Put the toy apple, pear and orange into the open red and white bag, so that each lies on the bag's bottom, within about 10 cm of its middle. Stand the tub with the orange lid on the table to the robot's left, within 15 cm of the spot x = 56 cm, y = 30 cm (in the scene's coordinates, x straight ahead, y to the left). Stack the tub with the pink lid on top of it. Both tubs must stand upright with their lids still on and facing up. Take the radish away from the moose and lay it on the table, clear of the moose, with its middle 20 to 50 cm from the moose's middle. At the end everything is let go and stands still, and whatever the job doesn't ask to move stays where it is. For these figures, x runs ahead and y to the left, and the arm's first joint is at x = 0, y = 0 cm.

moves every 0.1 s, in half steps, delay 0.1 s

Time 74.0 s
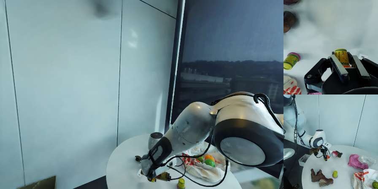C509 R535664412503598521403498523042e574526320

R454504485539500489490
R446504483543498488490
R440504486545498489490
R444500495541498490490
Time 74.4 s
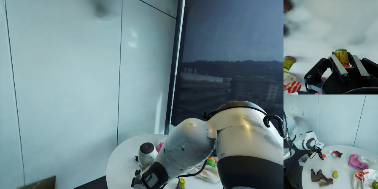C509 R525667405508592539403499522042e565535304

R432502494545496491490
R425500495547496491490
R434498501543496490490
R437500500541498490490
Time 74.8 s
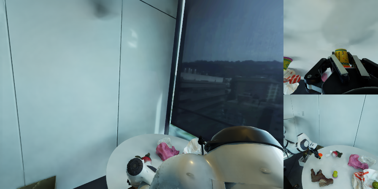C509 R515668400511583555402499521042e559547288

R445502501536498491490
R450500506532500492490
R462496509526500493490
R473500513520500494490
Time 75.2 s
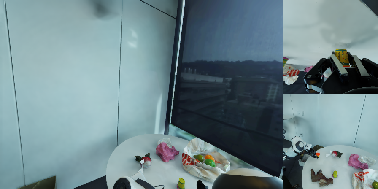C509 R507671397513573567402499519042e557561276

R481502515515500495490
R487502514511500496490
R491500513509500498490
R494498511506502499490
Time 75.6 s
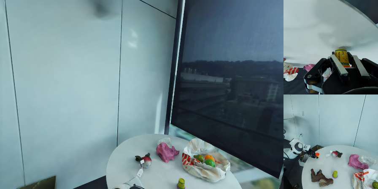C509 R504673397514569571402500519042e557568274

R496500509
R496498507
R497500505
R499502504
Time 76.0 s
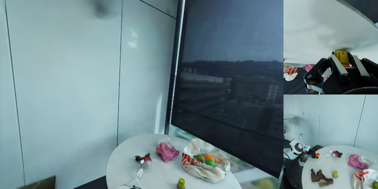C509 R504674398514568572402500519042e557571274

R499504504
R499504504
R499504504500500498534e498498508
R500504502500500498534e498498508
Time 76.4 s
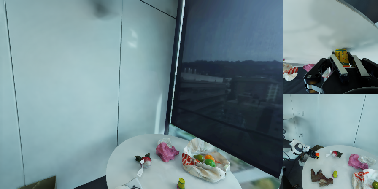C509 R503674398514567573402499519042e557571274

R500504502500502498534
R499502504500502500526
R499498504500502500518
R500496502500500500509
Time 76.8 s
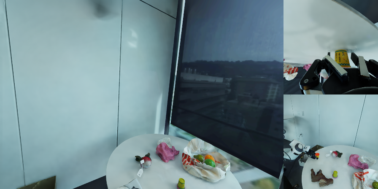C509 R503675399514567573402500519071e557572274

hold
hold
hold
hold
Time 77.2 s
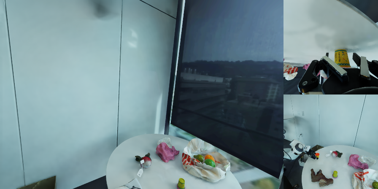C509 R503675399514567573402500519076e557572275

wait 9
R504500499
R504500499
R504500499
hold
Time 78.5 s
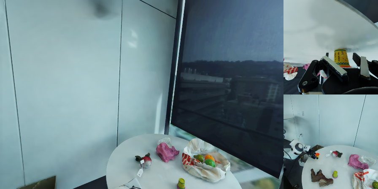C509 R503675399514567573402500519076e557571275

hold
hold
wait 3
R496468487500500500508
R495436475500500500508
